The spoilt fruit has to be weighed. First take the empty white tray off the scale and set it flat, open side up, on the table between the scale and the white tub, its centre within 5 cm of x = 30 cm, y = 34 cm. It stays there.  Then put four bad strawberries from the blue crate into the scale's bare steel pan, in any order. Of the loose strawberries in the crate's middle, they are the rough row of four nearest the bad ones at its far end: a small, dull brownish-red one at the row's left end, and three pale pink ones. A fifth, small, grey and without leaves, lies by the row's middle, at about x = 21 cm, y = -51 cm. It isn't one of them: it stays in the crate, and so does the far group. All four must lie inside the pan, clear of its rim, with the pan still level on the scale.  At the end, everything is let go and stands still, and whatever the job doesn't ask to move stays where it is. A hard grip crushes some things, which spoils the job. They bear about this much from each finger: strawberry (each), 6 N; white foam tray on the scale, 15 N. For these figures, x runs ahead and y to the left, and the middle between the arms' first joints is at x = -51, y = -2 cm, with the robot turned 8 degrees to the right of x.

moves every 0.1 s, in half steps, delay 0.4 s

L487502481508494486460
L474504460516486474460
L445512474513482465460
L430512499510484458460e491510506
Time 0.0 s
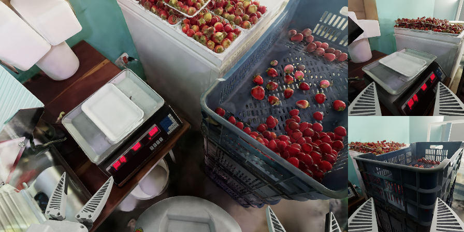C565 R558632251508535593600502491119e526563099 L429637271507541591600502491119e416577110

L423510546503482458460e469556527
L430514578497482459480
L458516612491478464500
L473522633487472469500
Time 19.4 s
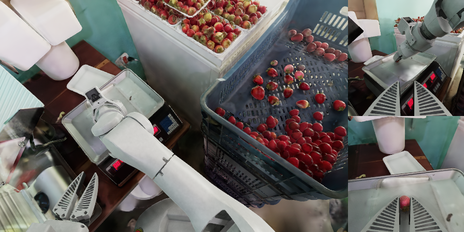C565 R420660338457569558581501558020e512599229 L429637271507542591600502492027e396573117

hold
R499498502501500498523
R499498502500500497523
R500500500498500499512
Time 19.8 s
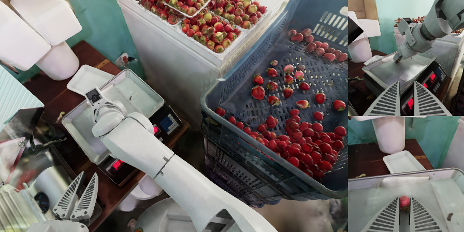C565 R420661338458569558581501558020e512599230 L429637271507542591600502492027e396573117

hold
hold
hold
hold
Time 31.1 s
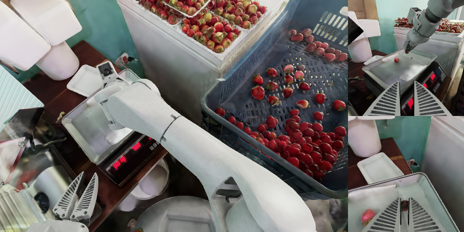C565 R434655352471575560590500544015e516585242 L429637271507542591600502492027e396573117

R498508503
R499502502
R499500502
hold
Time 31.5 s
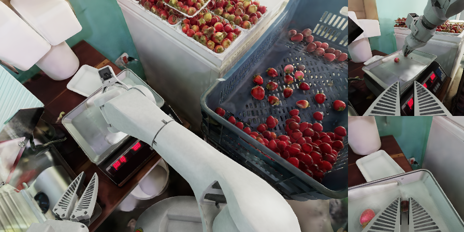C565 R433659352471575560590500543015e512584240 L429637271507542591600502492027e396573117

hold
hold
R499502502500502500530
R499502502500502500530
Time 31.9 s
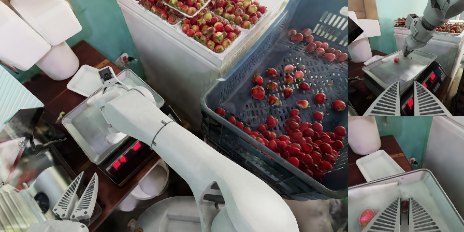C565 R433660352471575560590500544015e512584240 L429637271507542591600502492027e396573117

R499498502500500500516
hold
hold
hold
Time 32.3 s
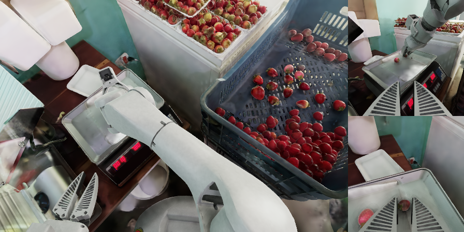C565 R433660352471575560590500543036e511584240 L429637271507542591600502492027e396573117

hold
R503474500502498501500
R507448497504498501500
R535430495508500503500
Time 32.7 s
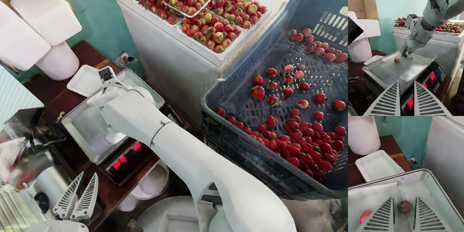C565 R433660352471575560590500543044e511584240 L429637271507542591600502492027e396573117

R556420493511498505500
R589422494513500506500
R609426494514502508500
R619436494515504506500
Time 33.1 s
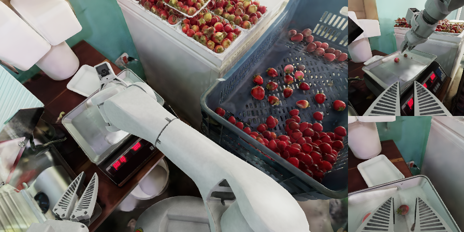C565 R433654353471573562590499544044e515585242 L429637271507542591600502492027e396573117

R624442494514506505500e592548470
R627448494512508504500e580542466
R627460489510506502500
R628462492508508503500
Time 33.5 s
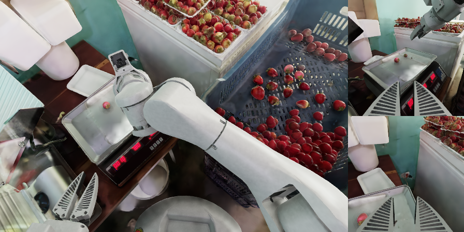C565 R450634352467564570590500543044e539596243 L429637271507542591600502492027e396573117

R633462495509508501500e572518463
R634466497507510500500e566516461
R629478493503510500500
R632480497503510500500
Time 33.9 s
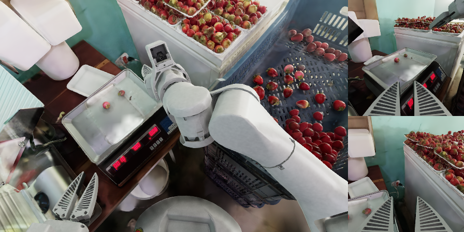C565 R472622352468556576592499540044e555602238 L429637271507542591600502492027e396573117

R636482498503510500500
R636492498500512497500
R636496501498514496500
R637504503495514497500
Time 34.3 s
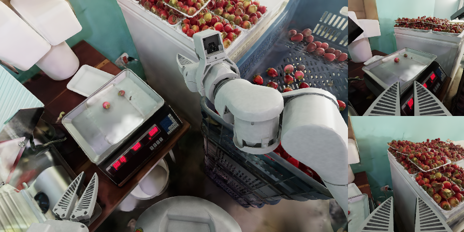C565 R501612352473550582595499532044e571604230 L429637271507542591600502492027e396573117

R637512503492514497500
R637524506488516496500
R638532509486516495500
R634542511483516496500
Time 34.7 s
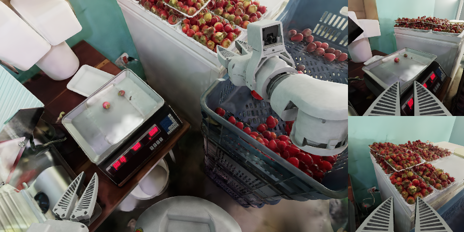C565 R529608353481550584597498523044e585601224 L429637271507542591600502492027e396573117

R632548514482518495500
R621564516479516495500
R609578518473514496500
R591584520472514498500
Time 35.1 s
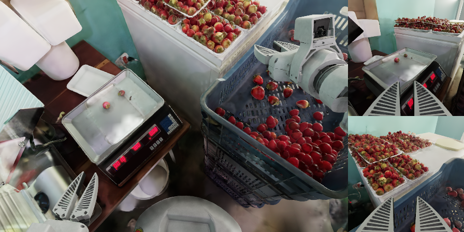C565 R552612354489556582599498515044e592596221 L429637271507542591600502492027e396573117

R572582523477512498500e485464546
R545570519483508500500e489472534
R537544524493508500500
R518536520497504500500
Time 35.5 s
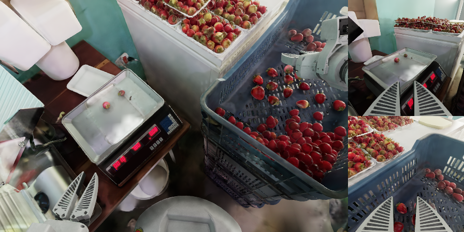C565 R579629358501571571600495503044e593591225 L429637271507542591600502492027e396573117

R507534515497500500500
R503516510
R498500506
R499496504
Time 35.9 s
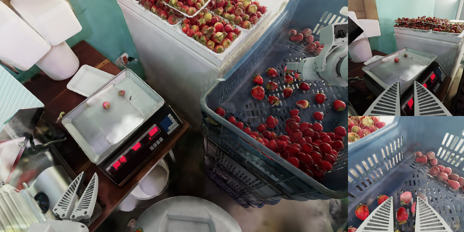C565 R588645361506578562600494498044e590587232 L429637271507542591600502492027e396573117

hold
hold
hold
hold
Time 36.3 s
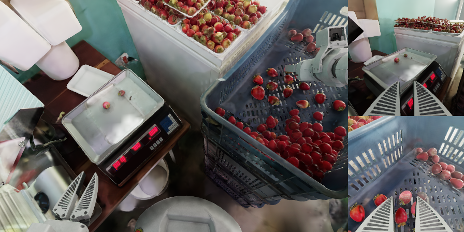C565 R589648362505579561600494499044e588587234 L429637271507542591600502492027e396573117

R502514518500506500500
R504528537500512500500
R500530534502510501500
R498526523
R499526512
R498520506
R498514503500502500500
R499512502
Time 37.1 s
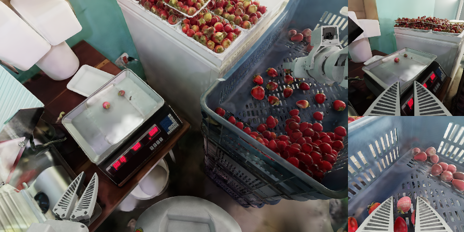C565 R590653368509579561600494493044e583587237 L429637271507542591600502492027e396573117

R501510498
R502506497
R501504498
hold
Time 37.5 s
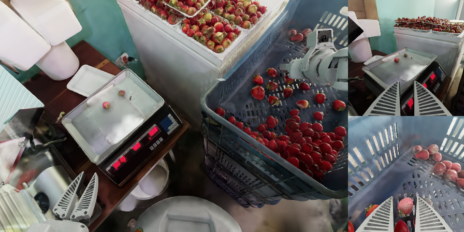C565 R589656369509578561600495492044e581588238 L429637271507542591600502492027e396573117

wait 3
R501502498500500500480
R501502498500500500480
R501500498500500500492
hold
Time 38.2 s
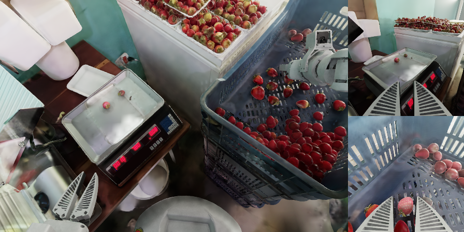C565 R589657369509579561600495492044e581588238 L429637271507542591600502492027e396573117

hold
hold
R500482500
R500462500
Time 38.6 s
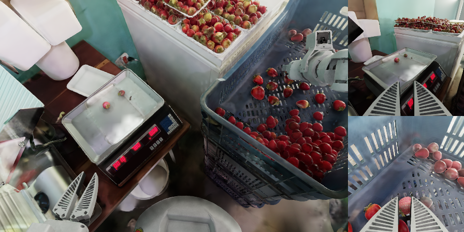C565 R589657369509579561600495492024e581588238 L429637271507542591600502492027e396573117

R500444500
R499434502
R499458502
R499482502
R500496497
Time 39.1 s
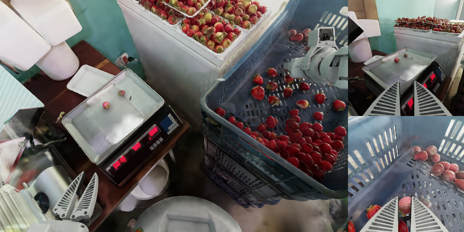C565 R590653369509579561599495492024e581587238 L429637271507542591600502492027e396573117

hold
hold
hold
hold
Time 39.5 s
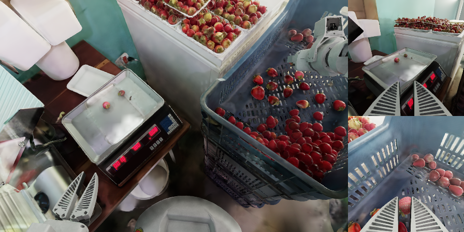C565 R590647369510578561599494492024e582584239 L429637271507542591600502492027e396573117

hold
hold
R493468495497500500500
R487436491
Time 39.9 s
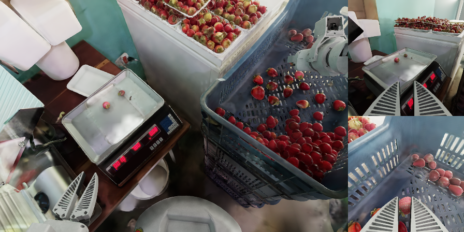C565 R590647369509579561600495492024e582584239 L429637271507542591600502492027e396573117

R465404490502496501500
R450394484504492501500
R429400479507488500500
R414408476509484501500e521490491
R395432472509480501500e525494486
R400432479512484501500
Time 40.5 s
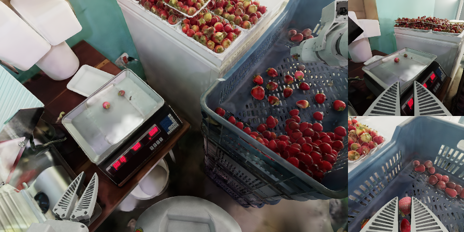C565 R585632367508579561600496493024e583580241 L429637271507542591600502492027e396573117

R384452477510482502500
R374470477509482504500
R368486476507482505500e501504498
R366494475504480505500e500498500
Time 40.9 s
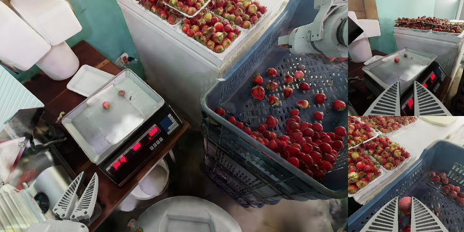C565 R566614361499575566600497504024e585579240 L429637271507542591600502492027e396573117

R376494479505482503500
R368504476503484502500
R361520471500484503500
R361526471500484503500e476504513
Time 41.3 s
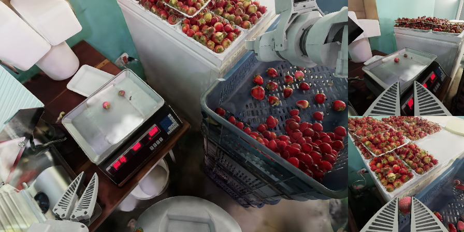C565 R540610356488572569598499518024e584581240 L429637271507542591600502492027e396573117

R366532472500484503500e476500513
R374518477502486504500
R372530474499488502500
R370540470499488502500
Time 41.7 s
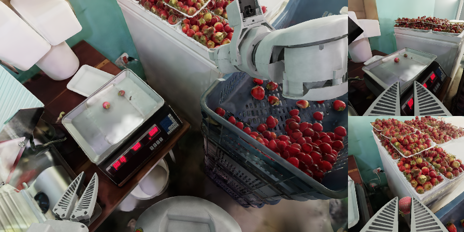C565 R514612350480571568596499530024e578584242 L429637271507542591600502492027e396573117

R371546471499490502500e448506515
R374554467497490500500e445502515
R381542475497492500500
R379550471497494500500
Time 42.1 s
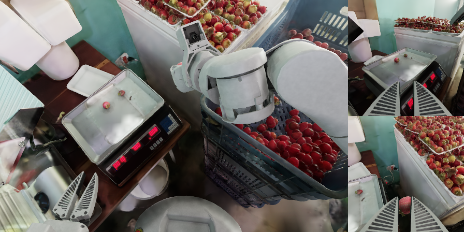C565 R489619344473571565592500539024e570585245 L429637271507542591600502492027e396573117

R381560468497494500500
R382568463496496499500
R389572463
R396570464497500500500e422514486
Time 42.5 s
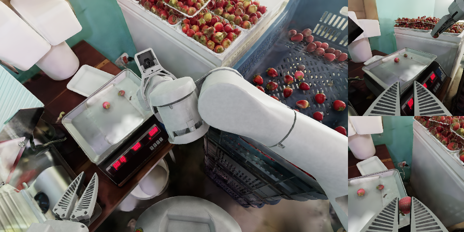C565 R465630338469573561589500545024e558588247 L429637271507542591600502492027e396573117

R419566470497502500500e437512485
R439552482499504502500
R462546485499504502500
R474542489499504502500
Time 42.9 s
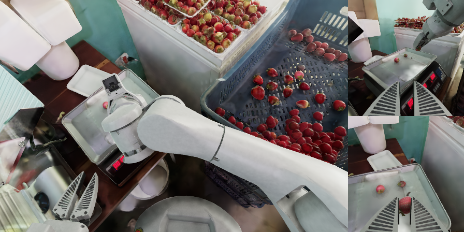C565 R443644331469574559588499547024e543592246 L429637271507542591600502492027e396573117

R486534495
R492528497500504500500
R496522499
R497518498
